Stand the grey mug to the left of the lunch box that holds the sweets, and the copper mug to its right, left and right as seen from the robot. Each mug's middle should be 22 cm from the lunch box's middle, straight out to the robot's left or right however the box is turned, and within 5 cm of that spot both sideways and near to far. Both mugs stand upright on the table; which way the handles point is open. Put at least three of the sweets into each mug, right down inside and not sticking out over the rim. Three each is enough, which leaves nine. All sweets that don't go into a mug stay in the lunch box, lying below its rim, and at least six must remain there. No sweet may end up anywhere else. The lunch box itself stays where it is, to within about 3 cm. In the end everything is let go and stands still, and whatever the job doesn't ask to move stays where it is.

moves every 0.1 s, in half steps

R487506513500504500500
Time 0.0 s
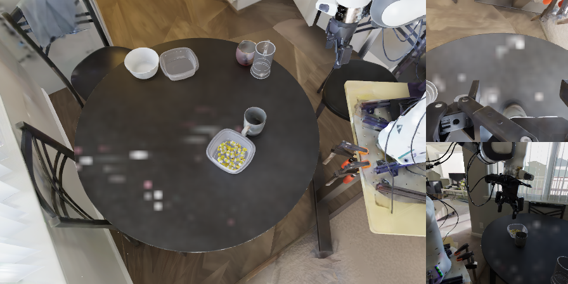C562 R599677420511599497510496401088e701583379

R477512526498508499500
R458522547498516499495
R442530566497522498495
R437532570497524498495
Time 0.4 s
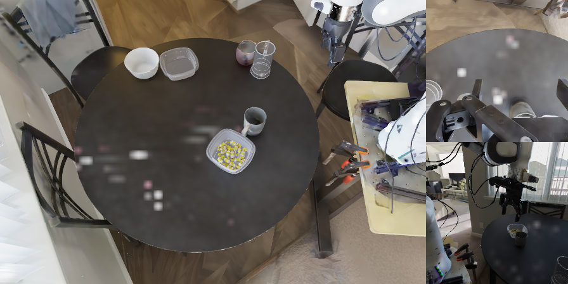C562 R596679423510599496506496400083e697582380

R431534575497524498495
R428534578497526498495
R424534580498526496500
R439524563498520496500
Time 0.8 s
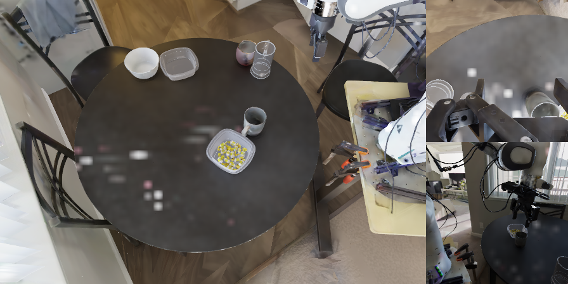C562 R587685434510599493494494400078e681580384

R438524565499520497500
R434526568498522499500
R429528576498526499500
R443524564499520497500
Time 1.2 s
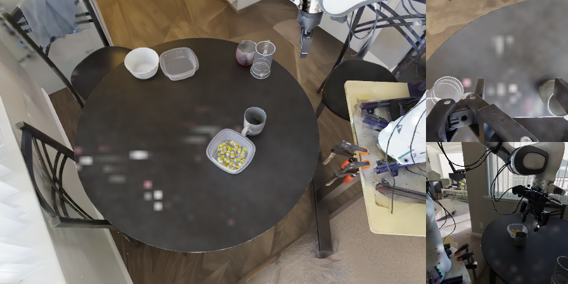C562 R580688442510599491484492402078e669582386

R441526567499520497492
R437528570499522497492
R430530577498524499495
R442524566498520499500
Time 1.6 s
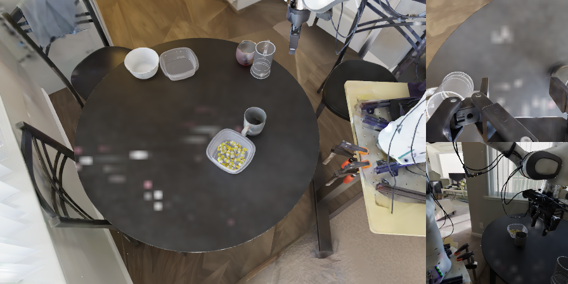C562 R573692450509599489475491403070e657585389

R441528567499520497496
R437528570498522496500
R431530575497524498500
R444522562498520496500
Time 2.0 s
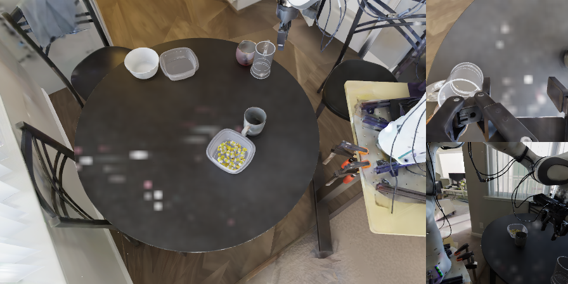C562 R565697459507599488466491406066e646589393

R446524563496520495500
R443526564496522495500
R435526570495524497500
R446522559496518495500
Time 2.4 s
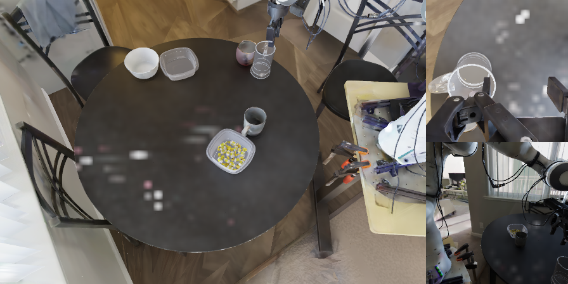C562 R559700466506599486459490409066e638595397

R444524562496520495492
R439526563494522494492
R433530569493524496495
R444524558495518497500
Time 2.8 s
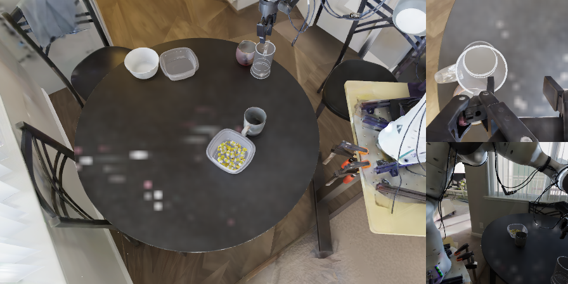C562 R552704474506599484450489414058e629603402

R442530558495518497496
R436534560495520497500
R429536565495524497500
R442528554495520497500
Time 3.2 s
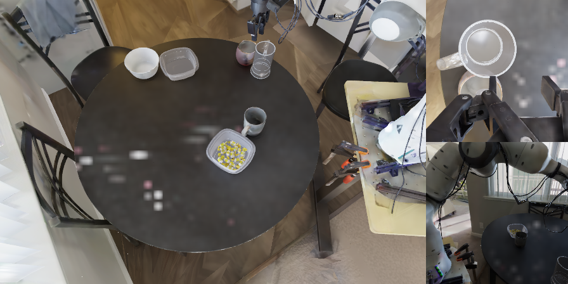C562 R544709483505598483442488419054e622615410

R444538555495520497492
R441542556494520499492
R437546558496522500494
R448538548496518500500
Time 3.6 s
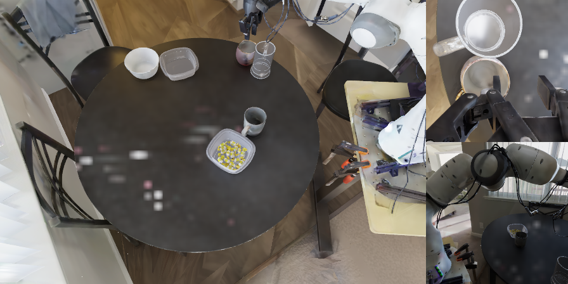C562 R538715490504598481435488425046e618629418

R457540540496516500500
R464538530496514500500
R468534523497512501500
R473530519497512501500e510630553
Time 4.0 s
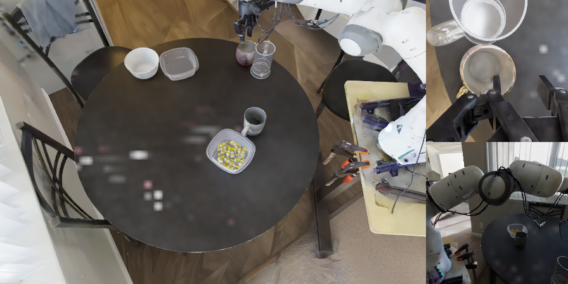C562 R534721494503598479430487430046e617643425

R477524514497510501500
R482520510500508500500
R487520506
R491520504501506498500
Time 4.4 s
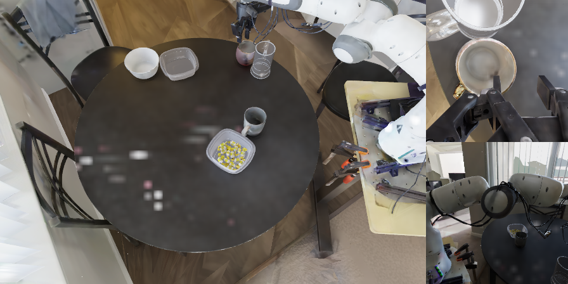C562 R531725495502598478428486432046e618654429

R493516503499506497500
R496514502498508499500
R498508503498506499500
R498502503
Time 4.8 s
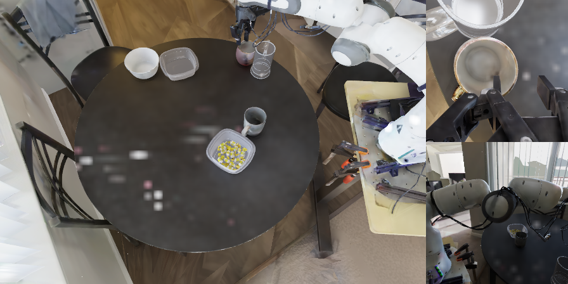C562 R531728495502598479427487433046e618657429

R498496503
R498494503
R498494503
R501496503
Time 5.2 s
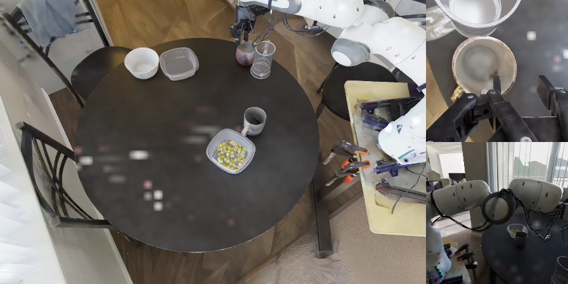C562 R530728496501598478426486434046e619658430

R501498503
hold
hold
hold
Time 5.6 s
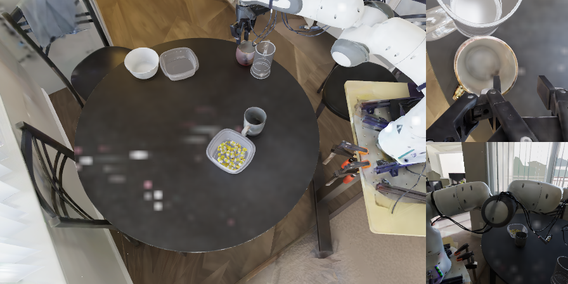C562 R531728496501598478426486435046e619660431

hold
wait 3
R497516498
R492534498
R492556493
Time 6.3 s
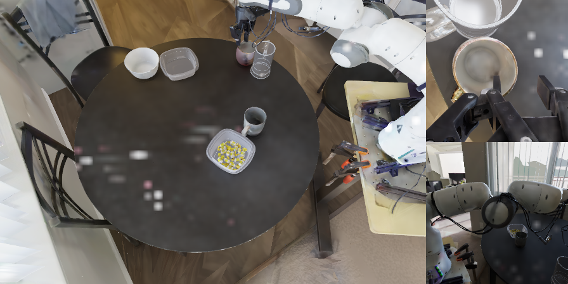C562 R531730495502597478426486434046e619661431

R491574492
R491580492
R493580491
R494564494e475446468
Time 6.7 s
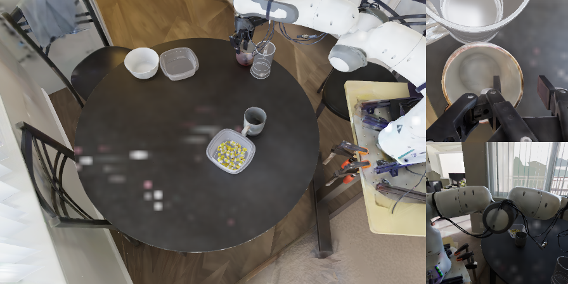C562 R531741493503597477426486435046e619665430

R493548496504500505500e473434467
R495526492503500502460e475428468
R500504488502498501460
R504488493501498503460
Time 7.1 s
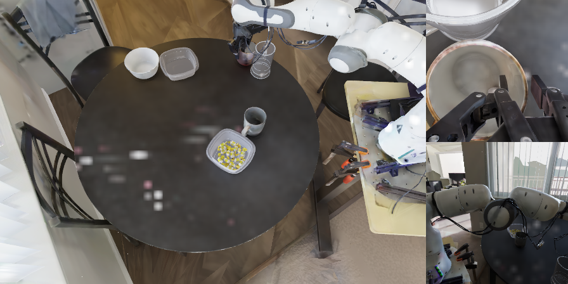C562 R529747492501598478425487435028e617663428

R507484500501498503468
R509486501499498502477e491456488
R509490501499496502487e493466489
R508498498500498500492
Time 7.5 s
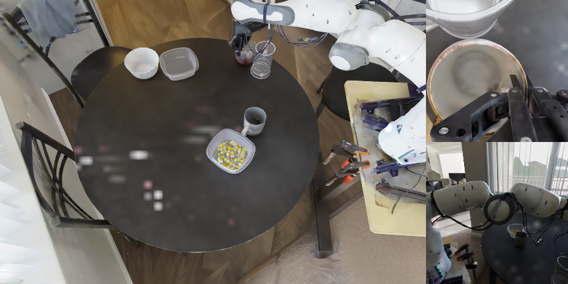C562 R528744493500598479426486434008e616659427

R514508497499500497492
R520520493496502495492
R524528496494502494492
R520526498495502497492
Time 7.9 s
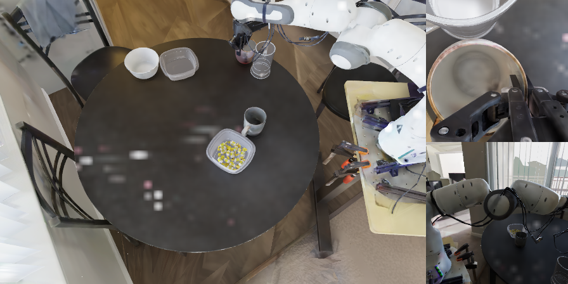C562 R529743492500598479426486434008e615656426

R512518500e502504504
R504508500
R493482503
R487462502498500499492
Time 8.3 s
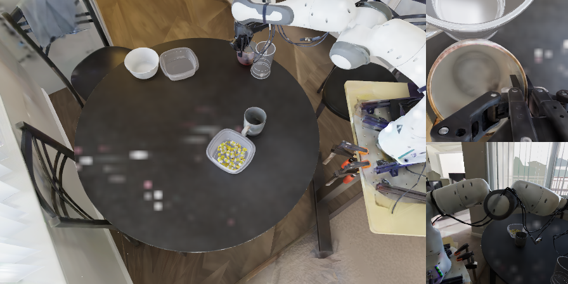C562 R530745492501598478426486434008e615657426

R459440499504500505492
R462450501504502505492
R471472501505504503492e513556517
R487494499e513556517
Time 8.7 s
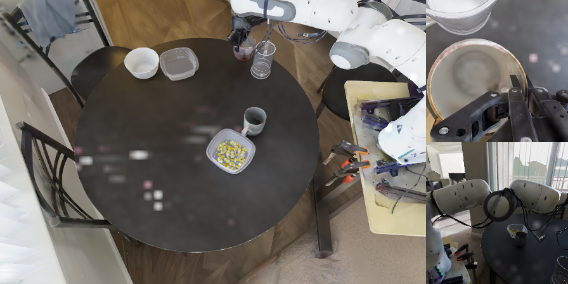C562 R526737493498598478426484434008e616658427

R496506500
R494514494505498496492
R493514489503496495492
R493512489503496495492
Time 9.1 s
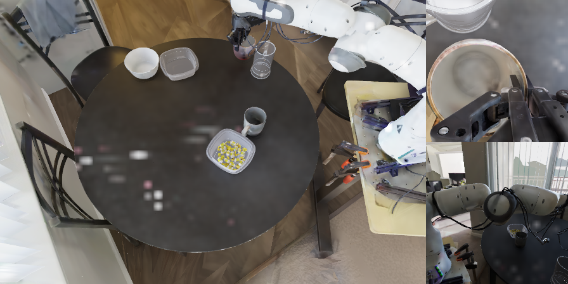C562 R526737493497598479426484435008e617661428

R496506491
R498504492
R496500495
R492496498
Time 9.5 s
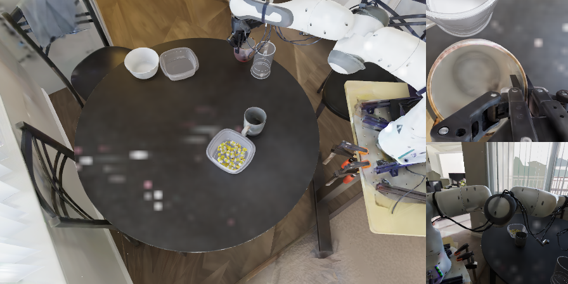C562 R526739492500598479426486434008e617663428

R492490502
R493488503
R497490505
R500494504
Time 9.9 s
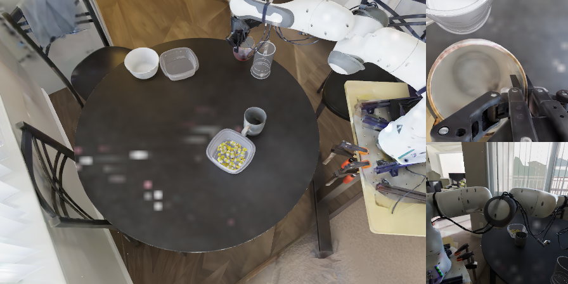C562 R525738492499598480426486434008e617665429

hold
hold
R498502496
R498502496
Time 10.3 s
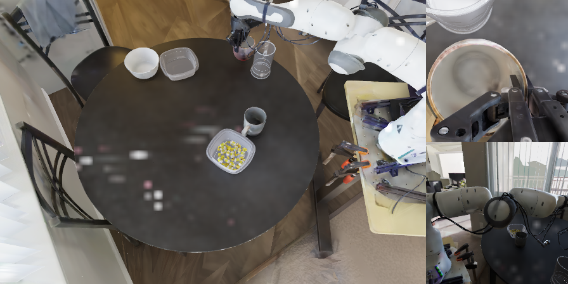C562 R526738492500598480426486434008e618665429

hold
hold
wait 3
R489494484
R478490466
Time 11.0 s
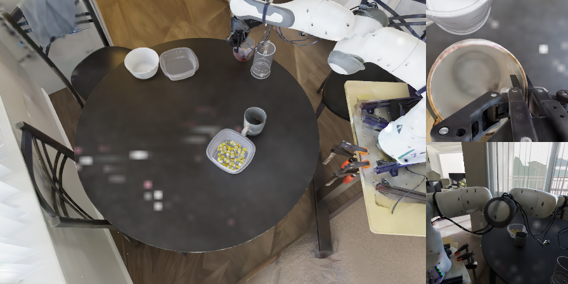C562 R525738492499598480426486434008e617665428

R465486442
R456480422e445402416
R454476414e443392408
R462476405e441370392
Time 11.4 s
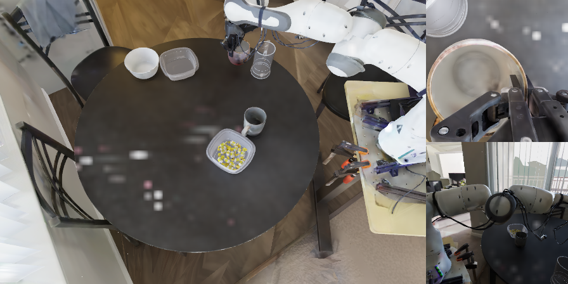C562 R519737485499598481426486434008e614663425

R474476396
R488478392
R505484426
R513488431
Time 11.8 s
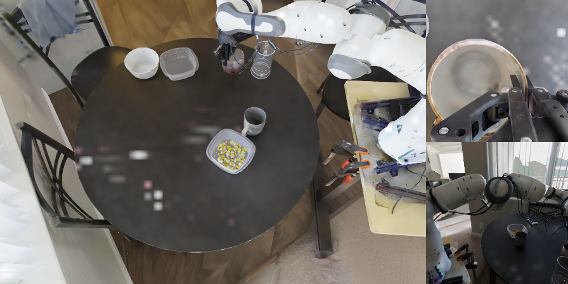C562 R512735468499598480427486434008e607649410

R518490431
R515490420498502499492
R514490429
R513488424
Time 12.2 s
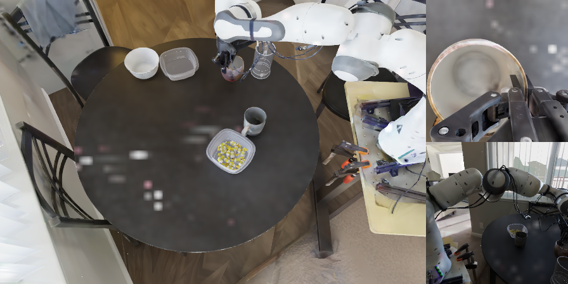C562 R511735457500598479427486434008e605642402

R513488419
R515488413499504497492
R514488429
R514488427
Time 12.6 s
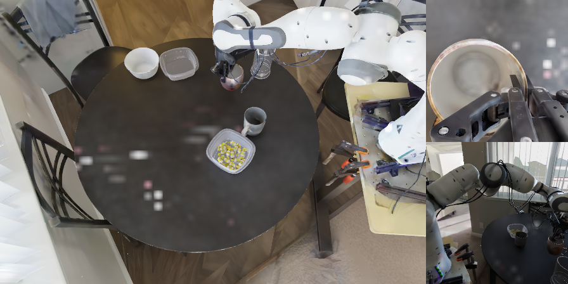C562 R510735444501598478427486433008e605636394

R514490427
R513490419
R514490434
R513494431
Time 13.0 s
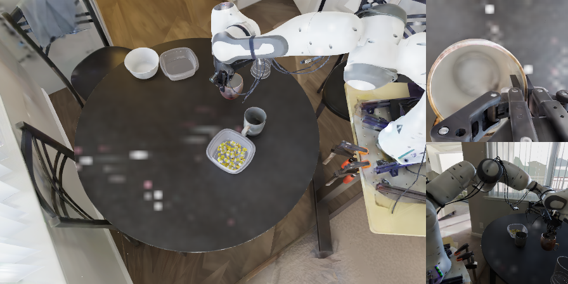C562 R509736432502598478427486433008e605632387

R512500433500504500492
R514502434e513462463
R513502452e512466472
R513510463
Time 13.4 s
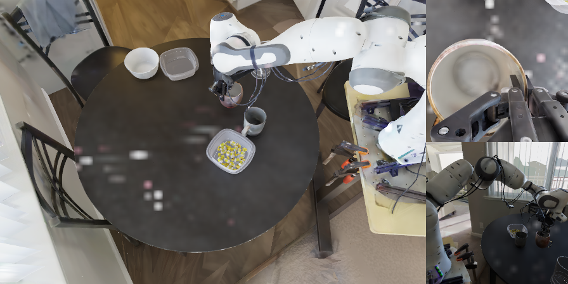C562 R509737422502597478427487433008e605630382

R514516476
R513520482
R511518486
R510516492
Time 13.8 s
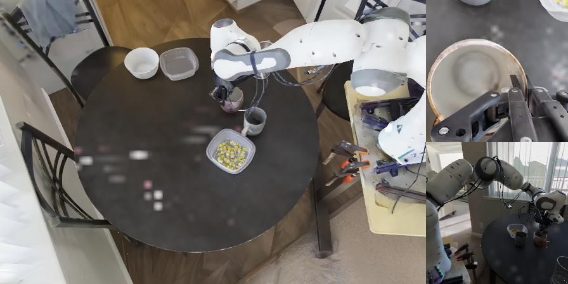C562 R509741419502597477427486433008e605630381

R508516498
R508516502
R507514504
R504516505
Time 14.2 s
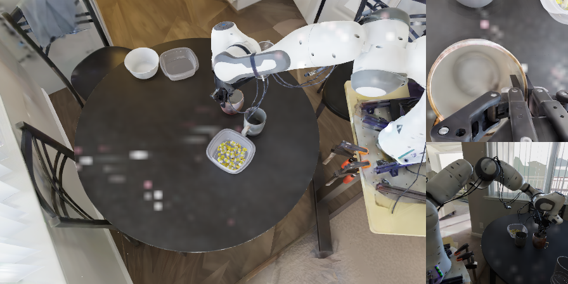C562 R510743418503597477426486434008e605630381

R504520505
R503520507
R503516507
R500510507
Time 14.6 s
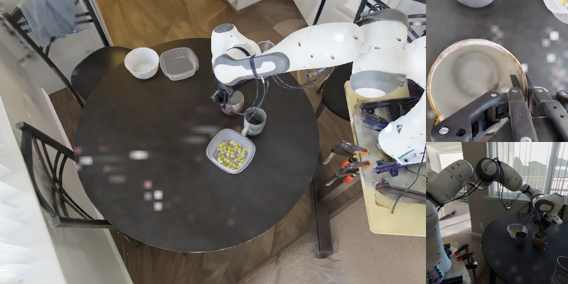C562 R510744418503597478426487434008e605631381

R500506507
R500504507
R499504506
R500504504
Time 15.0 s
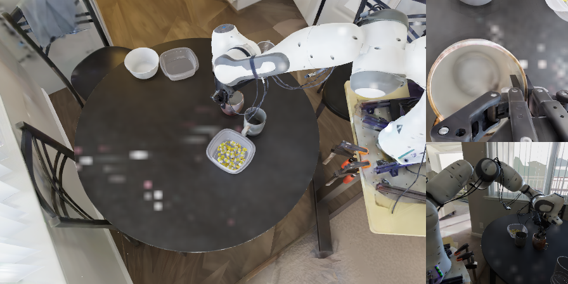C562 R510745418502598478426487434008e605631381

R501502503
hold
hold
hold
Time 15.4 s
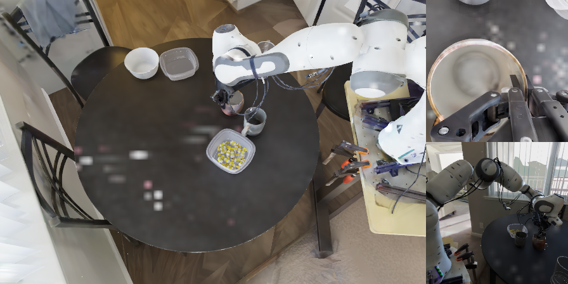C562 R510745419501597478425486435008e605631381

hold
hold
hold
hold
